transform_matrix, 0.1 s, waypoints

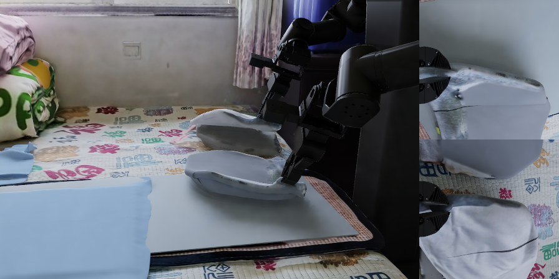R 279 -301 157, 34 -24 -91, -11 -97 21, 10. L 315 142 113, 24 -40 -88, -21 -91 35, 11. Camera 592 1034 494, -9 -95 -30, -100 10 0
right matrix: 0.934 -0.106 0.341 0.279 -0.024 -0.971 -0.237 -0.301 0.357 0.213 -0.910 0.157; gripper: 0.010
left matrix: 0.947 -0.215 0.237 0.315 -0.106 -0.910 -0.401 0.142 0.302 0.355 -0.885 0.113; gripper: 0.011

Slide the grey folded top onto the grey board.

right matrix: 0.934 -0.145 0.325 0.277 -0.050 -0.958 -0.282 -0.301 0.353 0.247 -0.903 0.138; gripper: 0.000
left matrix: 0.949 -0.216 0.231 0.319 -0.113 -0.913 -0.392 0.186 0.296 0.346 -0.890 0.099; gripper: 0.000
